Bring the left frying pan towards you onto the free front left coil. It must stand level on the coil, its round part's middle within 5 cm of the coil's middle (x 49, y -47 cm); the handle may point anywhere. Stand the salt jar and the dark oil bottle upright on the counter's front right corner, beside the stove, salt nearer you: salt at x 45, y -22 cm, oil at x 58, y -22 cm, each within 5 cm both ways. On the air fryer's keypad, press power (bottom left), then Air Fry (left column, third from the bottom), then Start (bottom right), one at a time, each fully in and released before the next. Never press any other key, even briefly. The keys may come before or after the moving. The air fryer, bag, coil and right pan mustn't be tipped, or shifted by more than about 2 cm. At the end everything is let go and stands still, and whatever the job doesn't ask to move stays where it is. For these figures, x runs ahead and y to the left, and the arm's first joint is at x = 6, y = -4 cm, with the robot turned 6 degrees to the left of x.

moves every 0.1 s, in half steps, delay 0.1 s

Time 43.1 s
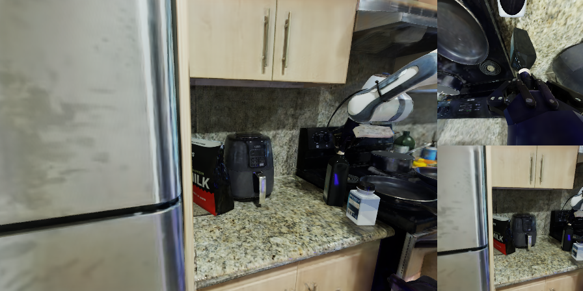C513 R641556463497589546400498497030e643469319

R500514487500492497490
R500510487498492496490
R500510487498492496490
R500508487498492496490
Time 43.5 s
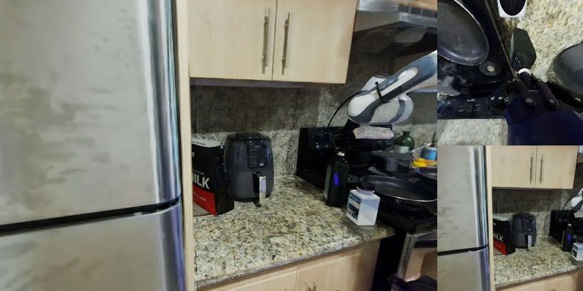C513 R641557463497589546400498498030e643469319

R500508487498492496540
R499508489500494497540
R498506490500496497540
R497510485497496497531
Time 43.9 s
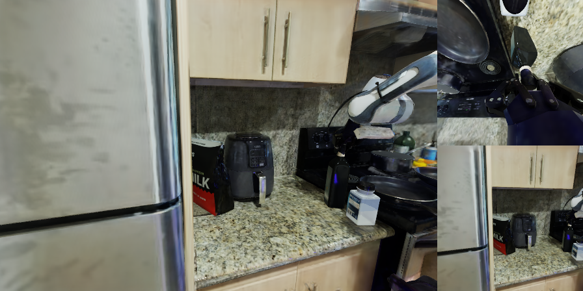C513 R641556463497588547400500495045e643469319

R496524479494498498519
R498530477493498499507
R498528480493500499500
R500520484
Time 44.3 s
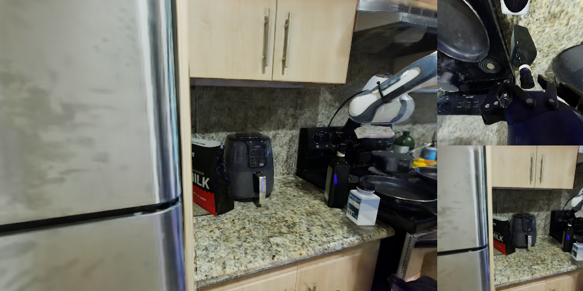C513 R641556463497588547400500494070e644469319

R499510492
hold
hold
hold
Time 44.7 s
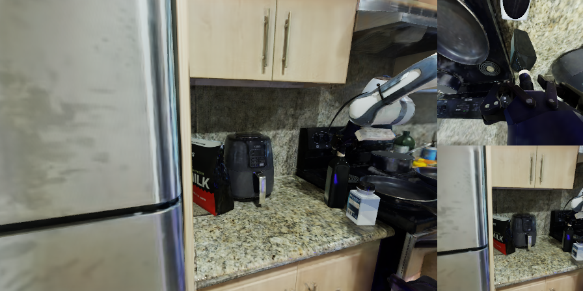C513 R641558461498589545400501493070e644469319

hold
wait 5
R501482493
R503466484
R502436468
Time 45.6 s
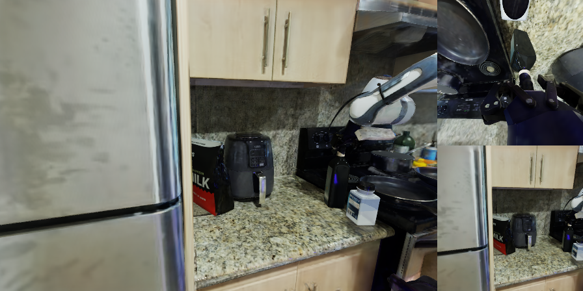C513 R641558460498589545400500494070e644469317

R503412458
R485394449502498501500
R464386442503496500500
R415420456503492500460
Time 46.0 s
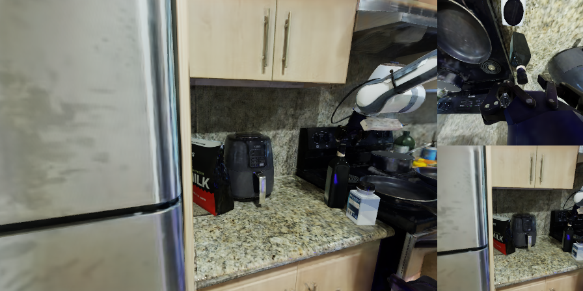C513 R640546455497589545400500494070e646470309

R375458473503488500460
R344498489503484500460
R327524501503482500460
R323534505504482501462
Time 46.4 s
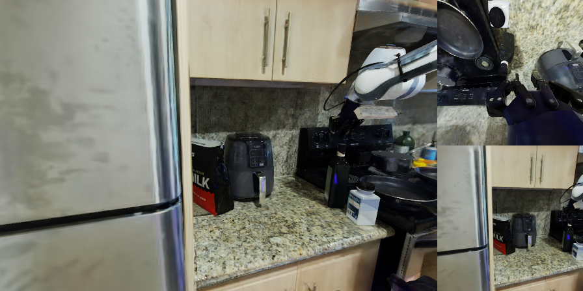C513 R622537448494588546401500488033e647471301

R322534512504482501472
R323536518503482503487
R322536522503482503500
R319534525503482503500
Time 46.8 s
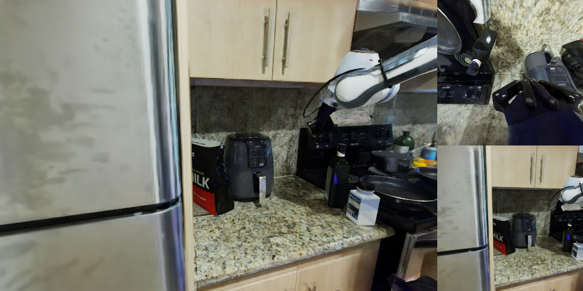C513 R596540446490588547402501478000e644470304

R317530529503482503500
R323528531503484503500
R333526531503484503500
R357524533503488503500
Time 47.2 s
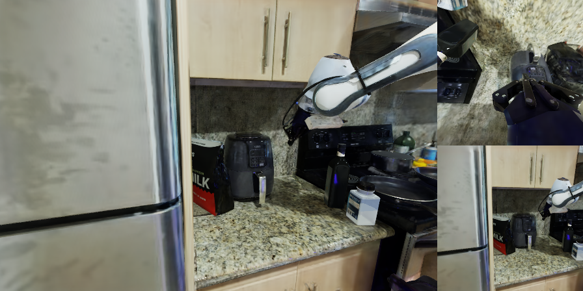C513 R571544445486587548405501470000e639469312

R375522533500488503500
R402520531500492503500
R421518531500492503500
R440516529500494503500
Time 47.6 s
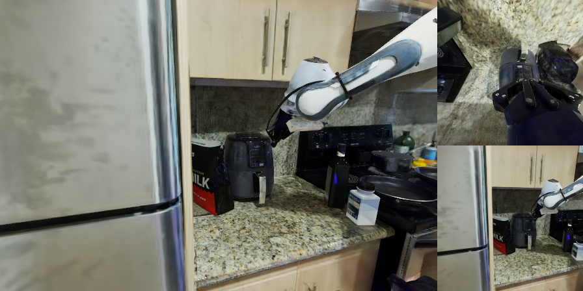C513 R556545445483586548406501465000e634468319

R453514526
R464514525
R471512523
R474512520
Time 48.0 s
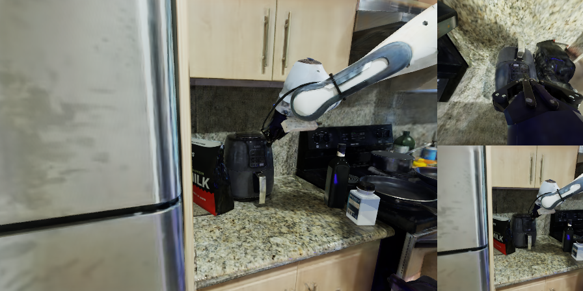C513 R552546446483586548407501464000e632468322

R476514519
R476514519
R476514519
R478512518
R483510515
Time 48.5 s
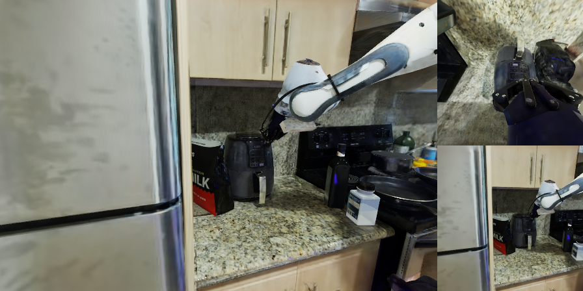C513 R551546447482586548407501463000e631468323

R490506510
R497500503
R501496498
R504494495
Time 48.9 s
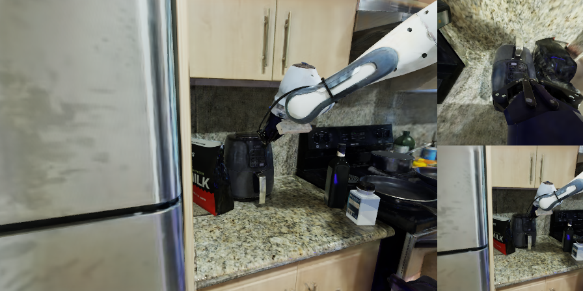C513 R548548449481586547407500463000e630469326

R505496494
R505496494
R505498494
R505498494
R505498494
R505498494
R505498494
R505498494
R505500494
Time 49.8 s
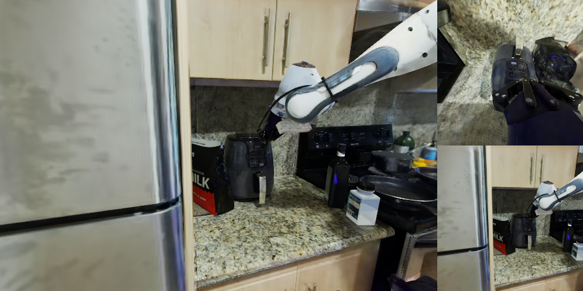C513 R548547449481586548407500463000e630468326

R505502494
R505504494
R504504495
hold
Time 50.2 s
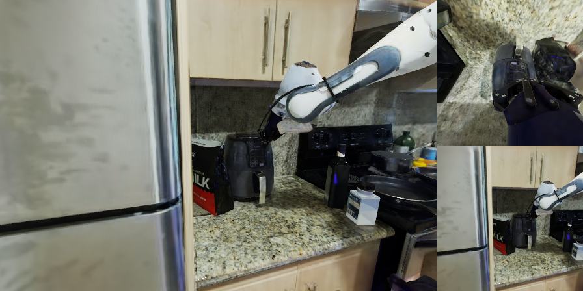C513 R549547449481586548407500463000e630468325

hold
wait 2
R495518503
R491538505500502500500
R485566509500504500500
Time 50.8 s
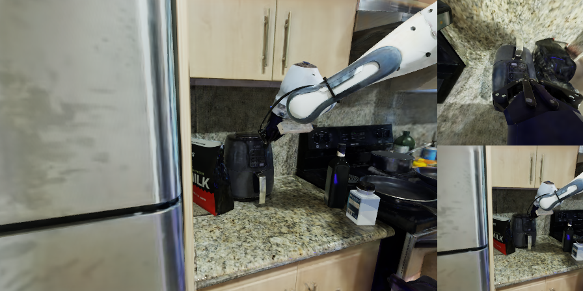C513 R549548448481586547407500463000e630468325

R479586516
R477582522502502501500
R476588527503502503500
R478582531503504503500
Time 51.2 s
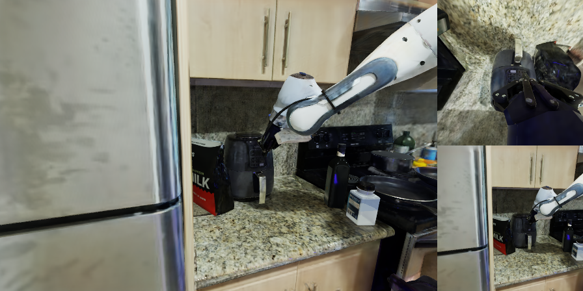C513 R548558447483587547406500465000e628469328

R478576531
R479568526
R480554525
R480542530
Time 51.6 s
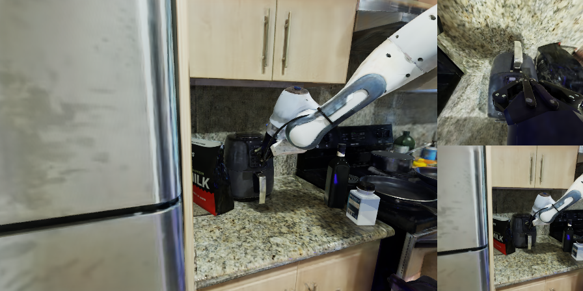C513 R546568448484586548405501467000e625470334

R482530534
R482524537502500501500
R480518540
R479518542
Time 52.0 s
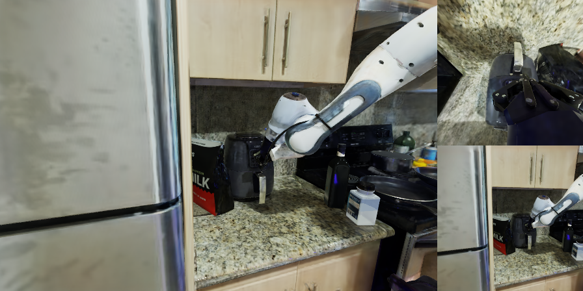C513 R546571449484586548405501468000e624471337

R479516545
R481514546
R481512542
R484510536
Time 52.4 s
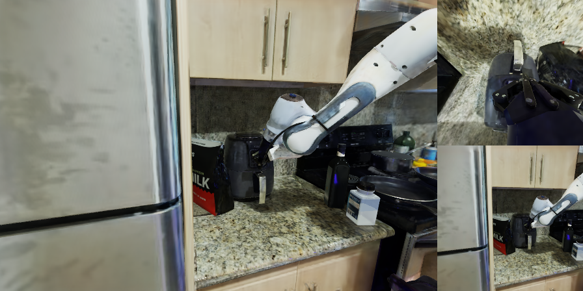C513 R545572452484586548405500468000e623471339

R486510530
R488510527
R488510527
R488510527
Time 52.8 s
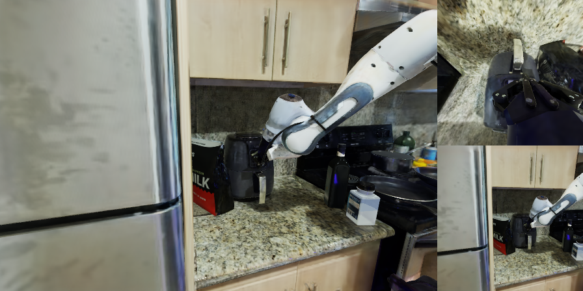C513 R544572453484586548405500468000e622472340

R488510524
R489508517
R491506508
R496500502
